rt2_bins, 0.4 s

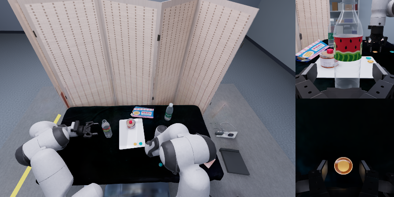R 445 -149 18, 1 0 -100, -99 -14 -1, 50. L 545 362 122, 20 -98 -3, -98 -20 0, 85. Camera -60 -49 1156, 69 1 -72, 5 -100 4

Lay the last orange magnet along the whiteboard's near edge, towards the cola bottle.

0 128 128 128 127 129 127 220 128 128 128 128 128 128 0
